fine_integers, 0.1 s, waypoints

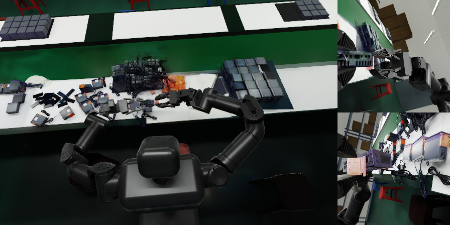R 474 8 241, 14 90 -41, -98 5 -20, 27. L 484 95 220, 10 -99 0, -94 -10 -31, 28. Camera -140 -38 1232, 48 -2 -88, -8 -100 -2
47447,801,24052,-15235,14123,7562,2748,48416,9462,21952,11288,-14062,15128,2762

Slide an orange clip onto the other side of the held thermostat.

47678,2108,25466,-16319,13267,7344,0,48414,9423,21896,11287,-14047,15133,0
